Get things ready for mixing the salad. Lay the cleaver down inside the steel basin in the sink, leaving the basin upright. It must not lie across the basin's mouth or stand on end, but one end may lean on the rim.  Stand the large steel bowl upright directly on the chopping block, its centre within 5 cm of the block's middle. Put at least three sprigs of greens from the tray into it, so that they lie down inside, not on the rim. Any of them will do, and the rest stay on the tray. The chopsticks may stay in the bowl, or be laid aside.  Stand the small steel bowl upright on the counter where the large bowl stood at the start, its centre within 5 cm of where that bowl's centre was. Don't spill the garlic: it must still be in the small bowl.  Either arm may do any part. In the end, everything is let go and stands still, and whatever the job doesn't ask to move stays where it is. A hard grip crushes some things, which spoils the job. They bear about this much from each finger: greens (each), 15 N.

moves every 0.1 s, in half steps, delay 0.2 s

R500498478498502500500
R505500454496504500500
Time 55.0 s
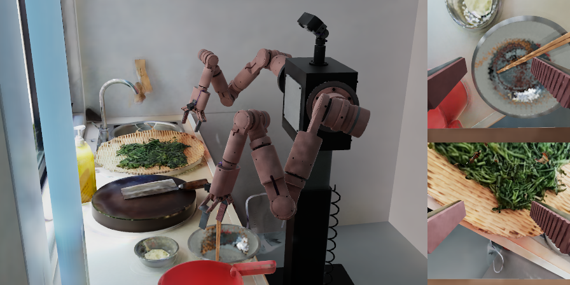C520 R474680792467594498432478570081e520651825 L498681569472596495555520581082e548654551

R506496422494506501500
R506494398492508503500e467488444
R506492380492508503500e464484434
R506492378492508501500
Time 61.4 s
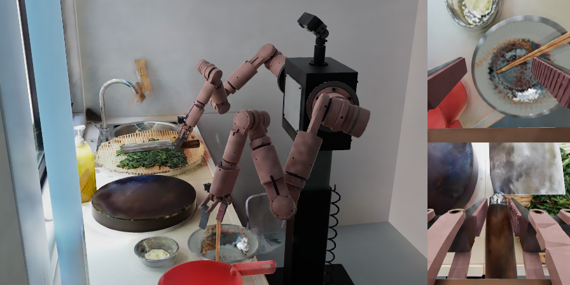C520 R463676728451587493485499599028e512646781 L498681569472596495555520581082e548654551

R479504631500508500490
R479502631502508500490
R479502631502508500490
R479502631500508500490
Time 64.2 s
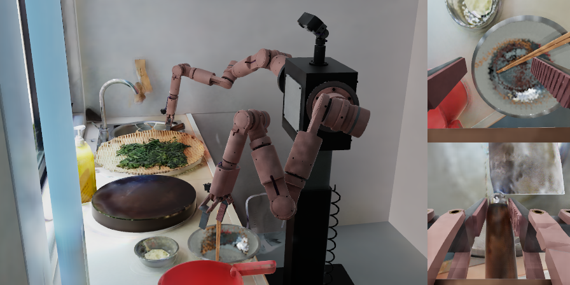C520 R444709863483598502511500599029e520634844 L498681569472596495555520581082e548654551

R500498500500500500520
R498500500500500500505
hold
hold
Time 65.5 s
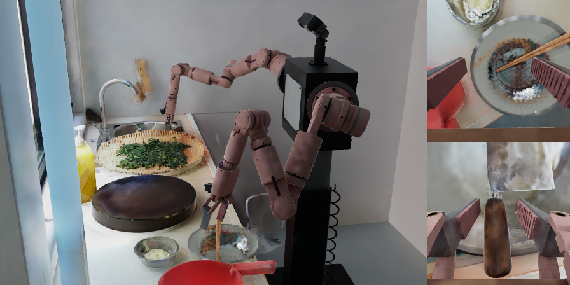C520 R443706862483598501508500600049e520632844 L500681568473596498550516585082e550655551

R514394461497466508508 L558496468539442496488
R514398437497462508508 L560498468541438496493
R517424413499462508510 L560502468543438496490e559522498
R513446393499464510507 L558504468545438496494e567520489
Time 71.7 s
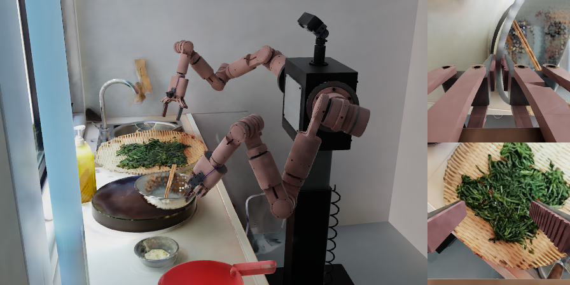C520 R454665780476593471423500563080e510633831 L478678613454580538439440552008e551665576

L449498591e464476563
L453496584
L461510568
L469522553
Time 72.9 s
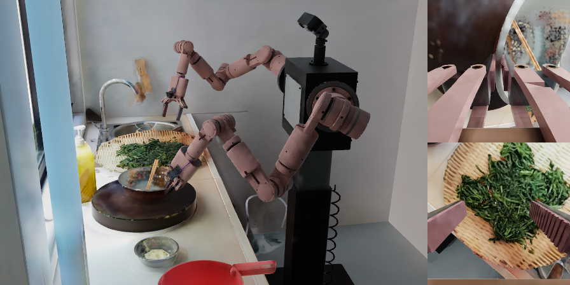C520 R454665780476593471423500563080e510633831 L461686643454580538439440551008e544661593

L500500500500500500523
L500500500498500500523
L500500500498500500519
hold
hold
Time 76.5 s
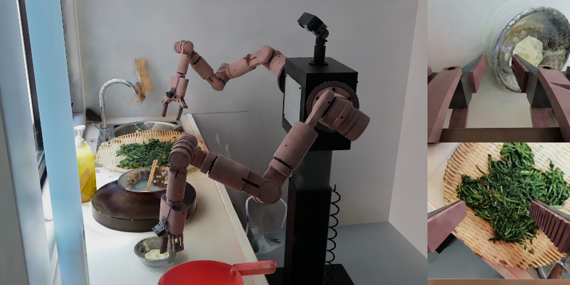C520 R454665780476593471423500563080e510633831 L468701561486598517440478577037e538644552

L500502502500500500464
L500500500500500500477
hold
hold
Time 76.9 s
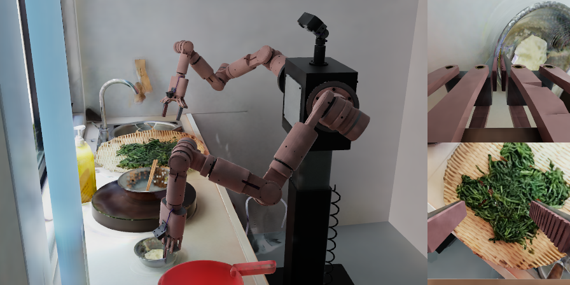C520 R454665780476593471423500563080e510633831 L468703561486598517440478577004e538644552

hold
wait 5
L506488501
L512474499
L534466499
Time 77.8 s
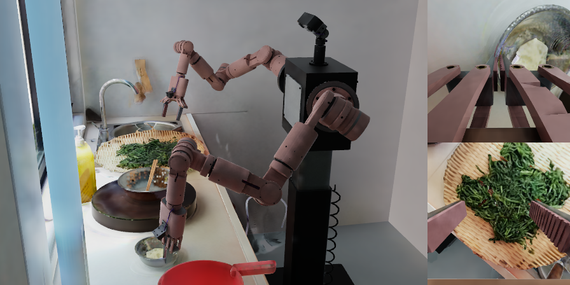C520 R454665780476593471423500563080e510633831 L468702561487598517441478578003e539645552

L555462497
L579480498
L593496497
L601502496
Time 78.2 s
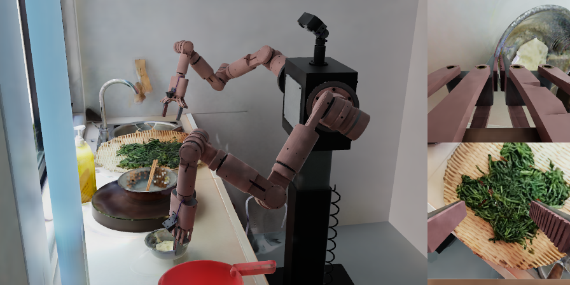C520 R454665780476593471423500563080e510633831 L477696561487598517441478578003e543648551

L601502496502500500498
L599504496
L597504496
L585510496
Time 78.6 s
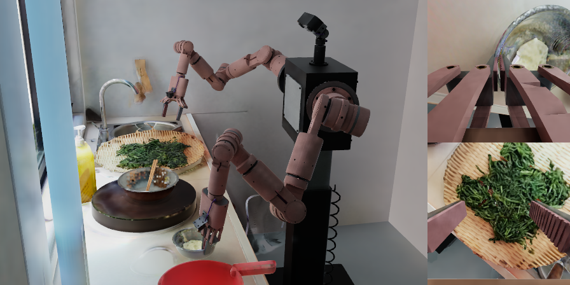C520 R454665780476593471423500563080e510633831 L498695560486597518441478578003e556657549

L571516497e570520487
L550526499e566514482
L535534495
L520528498
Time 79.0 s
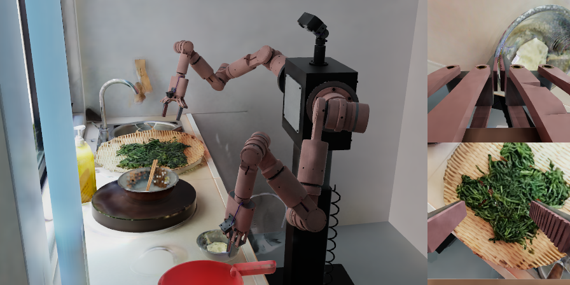C520 R454665780476593471423500563080e510633831 L515698560486597518441477578003e569663549

L510520499
L504510500
hold
hold
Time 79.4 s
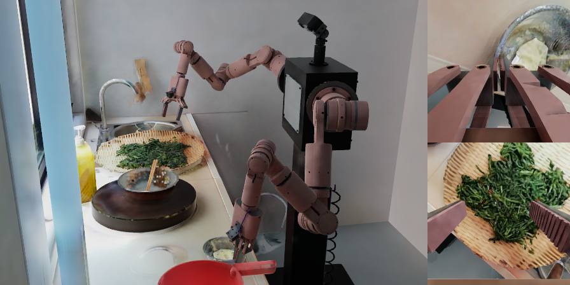C520 R454665780476593471423500563080e510633831 L518703559486597518441477577003e576665548

hold
R495508493504488500500 L500500500500500500528
R489516485508478501500 L500500500500500500528
R479526472514462499493 L500500500500500500522
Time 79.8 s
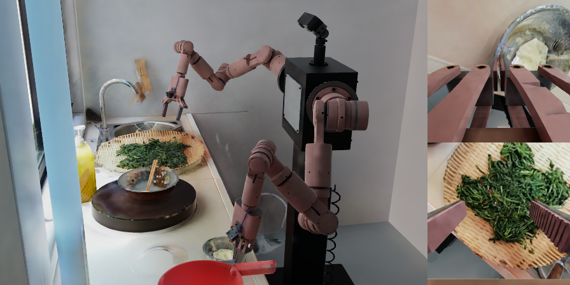C520 R454666780476593472421499562080e509633830 L518703559486597518441477577005e576665549

R472534463518446498493 L500500500500500500505
R468540457520440498488 L502482498
R464542454522436498492 L503466494
R465542452522434498489 L503444490500500502506e479472466
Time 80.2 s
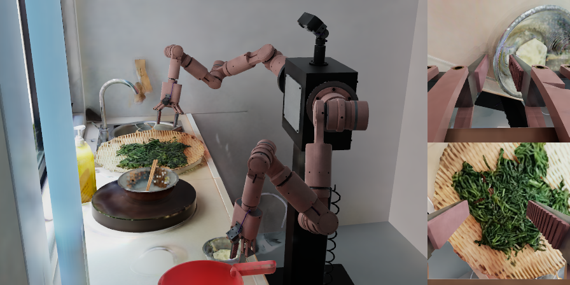C520 R448674773487597478404493526072e504627820 L520702560488598518441478578029e576663547

R465542452522434498492 L507430489500500502506e477460453
R468540455522438498489 L508426483500500502507
R470536457520444498493 L506424484
R479526466516458500494 L501438490e480454458
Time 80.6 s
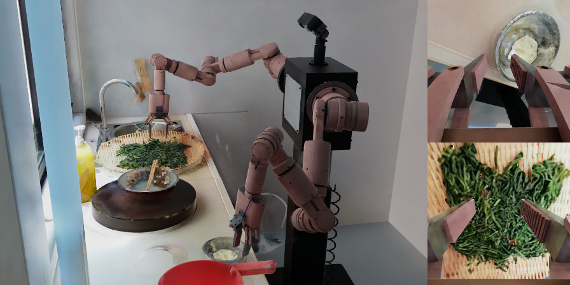C520 R441682765496599490402494481060e498620805 L521691558487597518441477577035e572659542

R488518475510472499500 L499454492e499454450
R493510489504486498500 L505478490
R499500494 L500494496
hold
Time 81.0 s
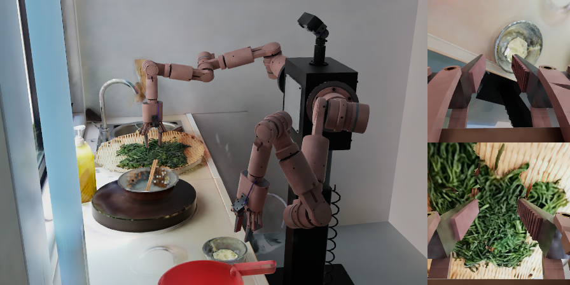C520 R437688759498600499412498453054e495613789 L522679555486597518441477578037e568651535

hold
hold
R500518498
R501536494
R503550492502500500495
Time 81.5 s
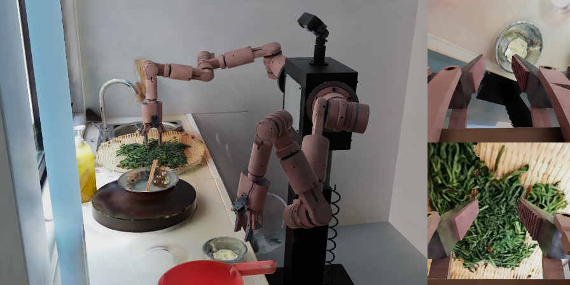C520 R436689759498600499412498453054e496613788 L522679555486597518441477578037e568650534

R501560494502500500495
R502554496500500500494
R504544496
R500530498
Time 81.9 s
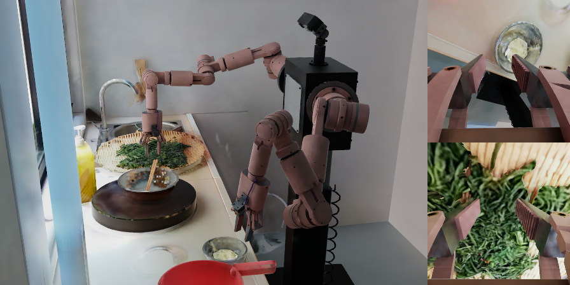C520 R436699758497600500412498453049e496616786 L522679555486597518441477578037e568650534

R500520500
R500510500500500498495
R502502500500500500495
R500498496500500500493e502506502
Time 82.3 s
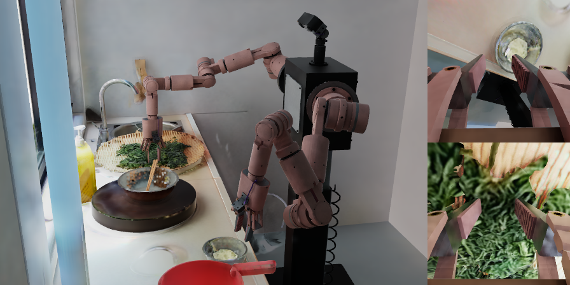C520 R437705758498600500412499453046e497618785 L522679555486597518441477578037e568650534

R500504502500500500493
R502500496498502500493
R502500500500500500493
R500500500500500500493
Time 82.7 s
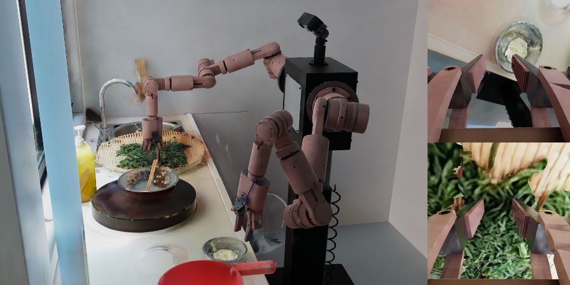C520 R437705757498600500412498453037e497618784 L522679555486597518441477578037e568650534

R500500500500500500493
R500500500500500500493
R500500500500500500493
R500500500500500500493
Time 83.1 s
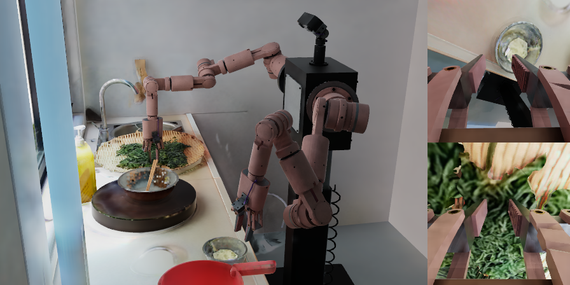C520 R437705757498600500412498453028e497619784 L522679555486597518441477578037e568650534

R500500500500500500494
hold
hold
hold
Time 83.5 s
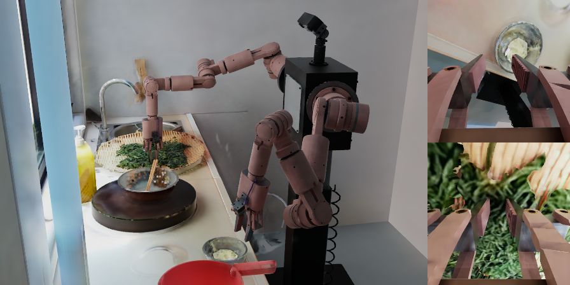C520 R437705757498600500412498453022e497618785 L522679555486597518441477578037e568650534

R500500500500500500507
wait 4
R500480498
R500458498
R499430492
R500410482
R505414452492508503500
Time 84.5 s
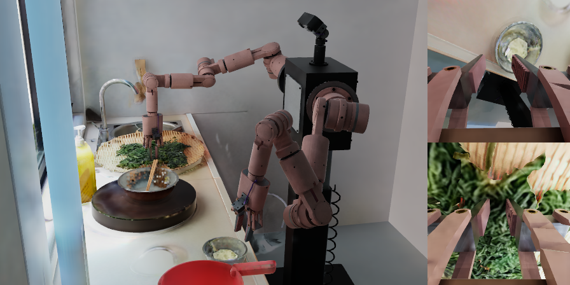C520 R437699757498600500412498453022e497617785 L522679555486597518441477578037e568650534

R510424425483518504500
R516440405481520506500
R519448389479522508500
R522454382477522506500
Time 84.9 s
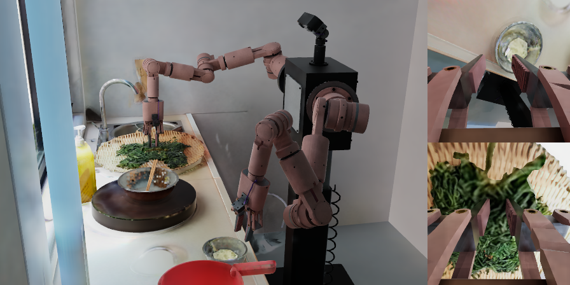C520 R439680742494599491407491464022e496613783 L522679555486597518441477578037e568650534

R522458380477522506500
R522464378477524508500
R523472376477524508500
R525480374477522506500
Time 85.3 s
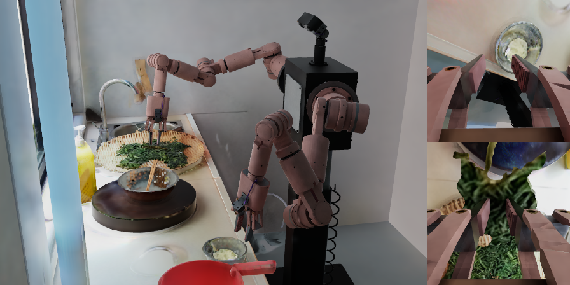C520 R444671716486596476403482485022e498617776 L522679555486597518441477578037e568650534

R525486372477522506500
R525492372477522506500e535530435
R527498372477520506500e541528434
R529502372477520506500
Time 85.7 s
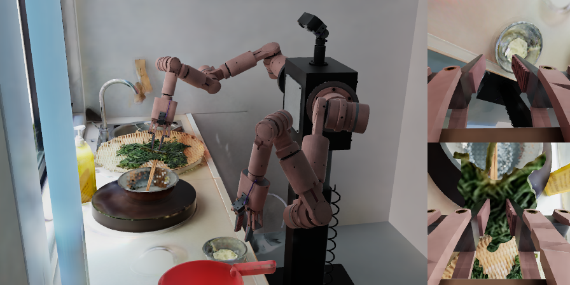C520 R447668693477591465403477504022e503621767 L522679555486597518441477578037e568650534

R528502376479520506500
R523516390481520504500
R520528403481518504500
R511550433490510501500
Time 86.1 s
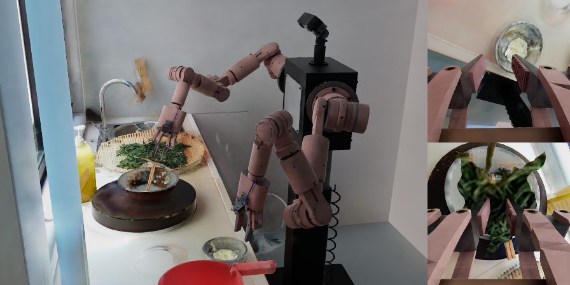C520 R452668664464581454407474527022e512626753 L522679555486597518441477578037e568650534

R502568458
R498564480
R499554488
R497538494
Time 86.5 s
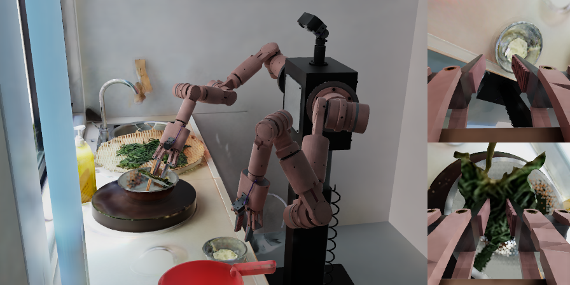C520 R452679654462579452409475532022e518628748 L522679555486597518441477578037e568650534

R498524496
R500510498
hold
hold
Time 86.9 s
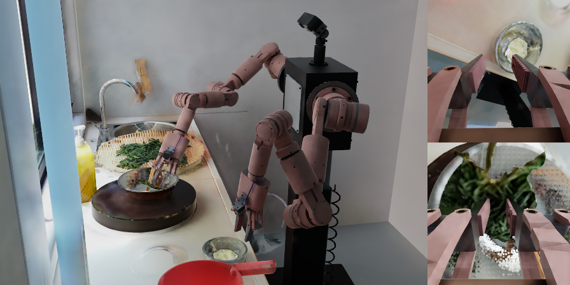C520 R452686652462579452408475532022e519629746 L522679555486597518441477578037e568650534

hold
hold
R500500500500500500515
R500500500500500500515
R500500500500500500511
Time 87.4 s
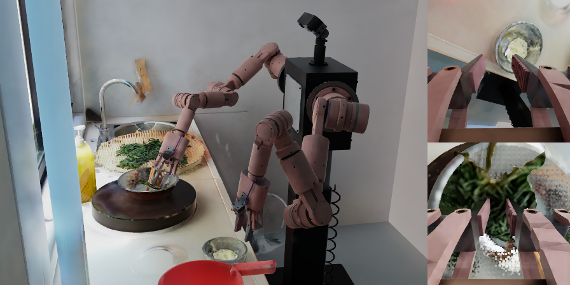C520 R452686652462579452408475532024e519629746 L522679555486597518441477578037e568650534

hold
hold
hold
hold
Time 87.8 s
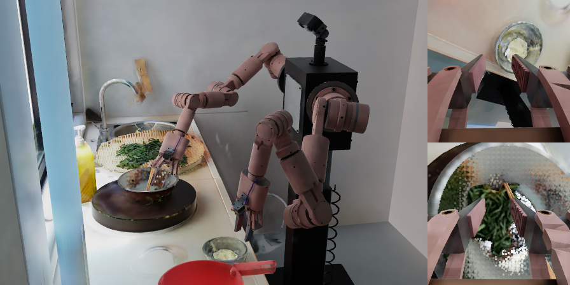C520 R452686652462579452408475532036e519629747 L522679555486597518441477578037e568650534

R505478509
R511456515
R515432532
R519416546
R513438576508490499505
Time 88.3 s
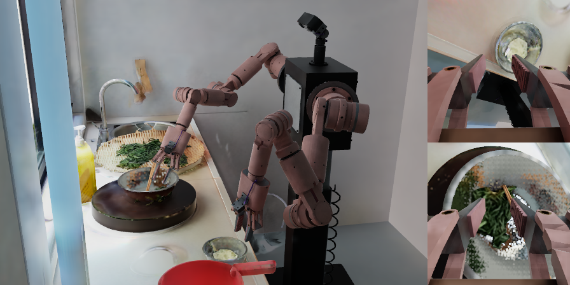C520 R454679655462579452408475532036e517630749 L522679555486597518441477578037e568650534

R508464599519482496505
R502484621523480494506
R499492629523478494500
R497504634525476492500
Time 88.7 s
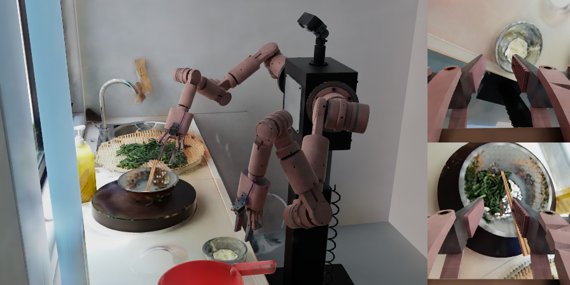C520 R458669673469585457405476520040e511630758 L522679555486597518441477578037e568650534

R499510635525474492500
R499516633525476492505
R499522633525478492505
R499528631523480492505
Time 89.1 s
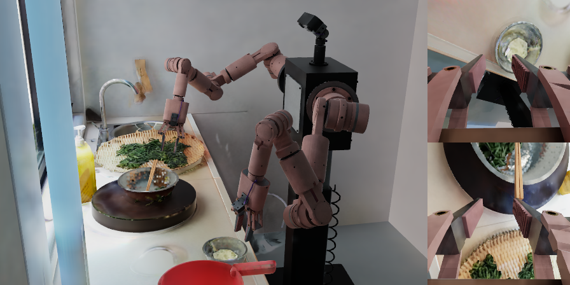C520 R459671704483594471402481494043e503628774 L522679555486597518441477578037e568650534

R499532631521480492500
R501540631521480494500
R501542629521482494500
R502544623521482492500
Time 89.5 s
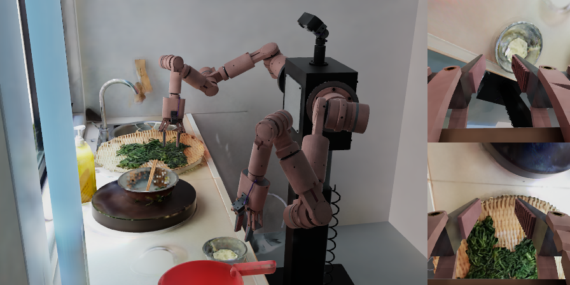C520 R459676729491598482403488478047e500627786 L522679555486597518441477578037e568650534

R500542617521482494500
R501532589517486496505
R502524562511490495505
R501512530504496498500
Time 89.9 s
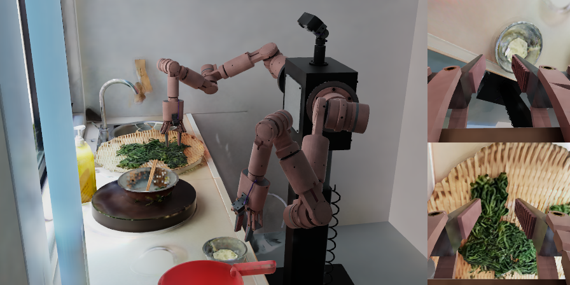C520 R459686755498600498407497462048e500629799 L522679555486597518441477578037e568650534

R499504510
hold
hold
hold
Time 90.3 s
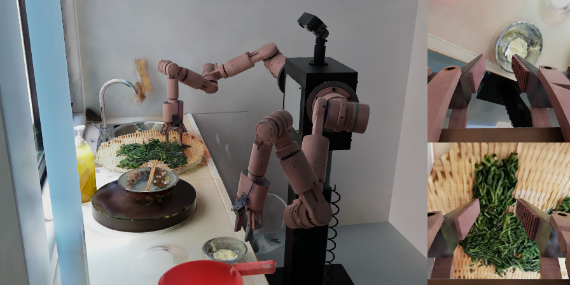C520 R460687759499600500408499460050e500629802 L522679555486597518441477578037e568650534

R504518496
R507534493
R509552493500500498495
R511562493502500498495
R509554495
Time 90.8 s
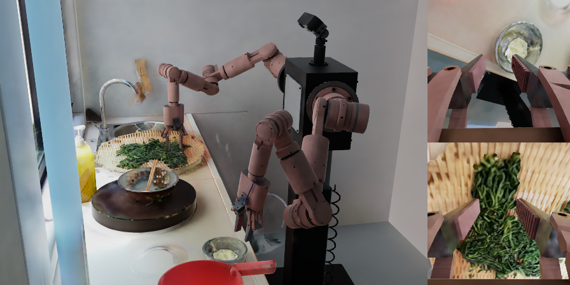C520 R460692758499600500408499460050e501632802 L522679555486597518441477578037e568650534

R504544496
R502532500
R504522500
R502510500500500498495
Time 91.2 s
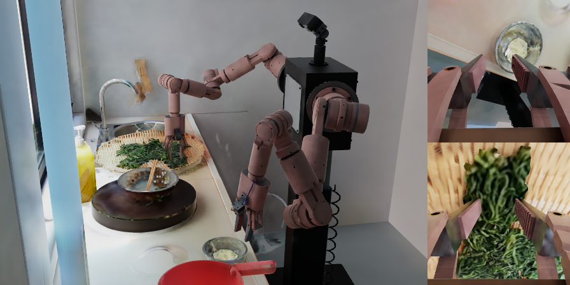C520 R461702757499600501408499460047e504636802 L522679555486597518441477578037e568650534

R500504500500500498495
R500502500500500500493
R500500500500500500493
R500500500500500500493
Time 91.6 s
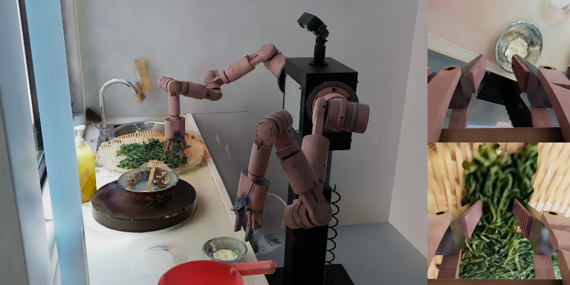C520 R462705757500600501408500460041e504638802 L522679555486597518441477578037e568650534

R500500500500500500493
R500500500500500500493
R500500500500500500493
R500500500500500500493
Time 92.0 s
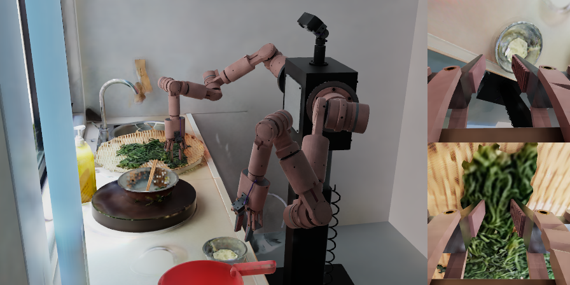C520 R462705757500600501408500460033e504638801 L522679555486597518441477578037e568650534

R500500500500500500493
R500500500500500500493
R500500500500500500494
hold
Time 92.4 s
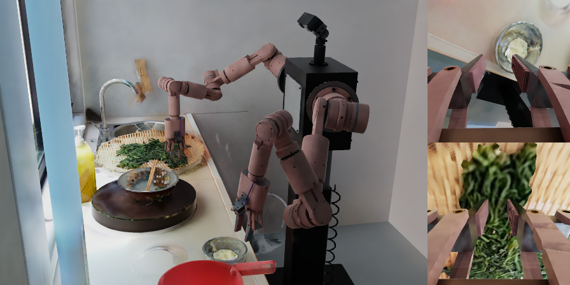C520 R462705757500600501408500460024e504638801 L522679555486597518441477578037e568650534

hold
hold
R500500500500500500507
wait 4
R500478498
R500454498
R497426488
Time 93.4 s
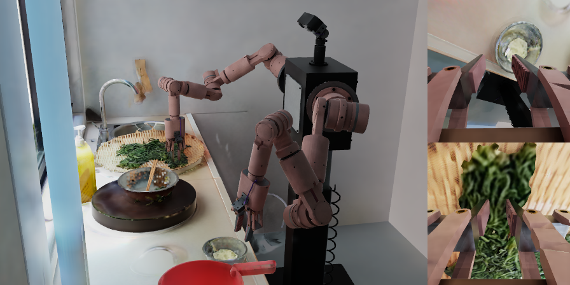C520 R462704757500600501408501460022e503636801 L522679555486597518441477578037e568650534

R496406481
R493410447491506505500
R492424415483514508500
R493436393481516510500
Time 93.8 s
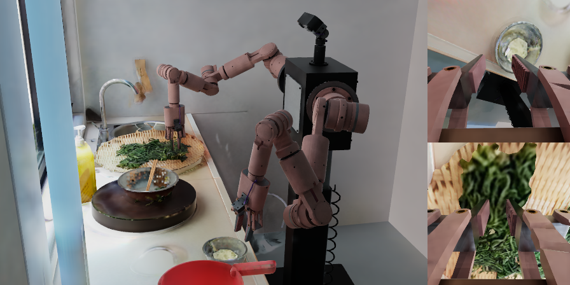C520 R462688754500600500408500461022e500630798 L522679555486597518441477578037e568650534

R492440381479516510500
R494448375479516510500
R493456373479518510500
R493466371479516508500
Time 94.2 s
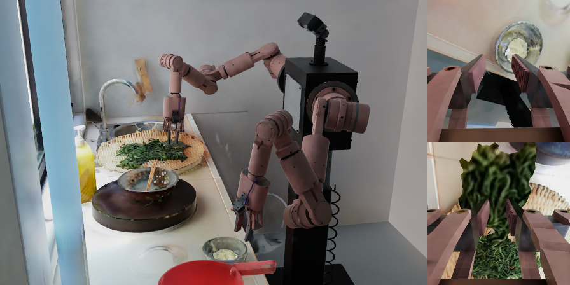C520 R460674727490598485404487476022e500626784 L522679555486597518441477578037e568650534

R495472369481516508500
R495482367481518508500
R495490365481516508500
R497496367481516508500
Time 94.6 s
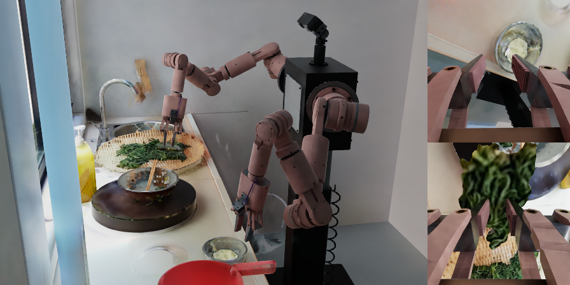C520 R458668703482595473403479491022e502624771 L522679555486597518441477578037e568650534

R497500367481516508500
R498510379481514508500
R499518391483514508500
R496544423489510505500
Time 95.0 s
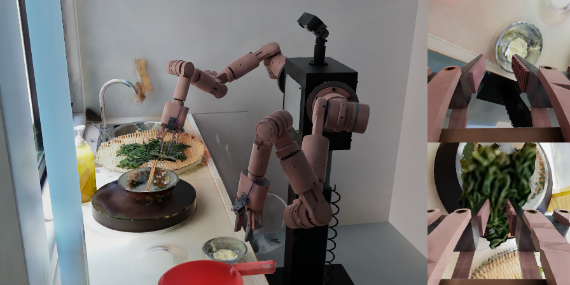C520 R455667675471588462404472507022e509623756 L522679555486597518441477578037e568650534

R497564447
R495566473
R497556486
R499540494
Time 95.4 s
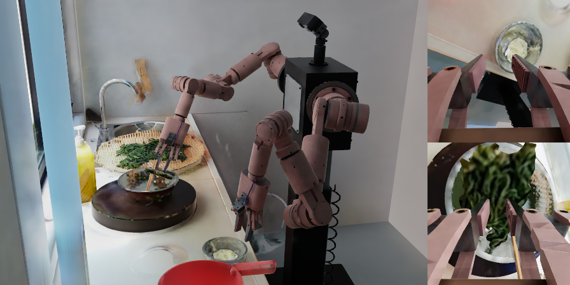C520 R454677660466584459406469514022e515623748 L522679555486597518441477578037e568650534

R500526498
R498512500
R500504500
hold
